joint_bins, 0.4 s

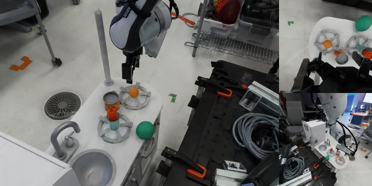R joints -12 59 -2 -96 6 153 -31, 611 -154 156, -2 2 -100, -22 97 3, 87. Camera 275 418 820, 31 -58 -76, -88 -48 0

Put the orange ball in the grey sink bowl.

127 133 127 131 127 130 126 255
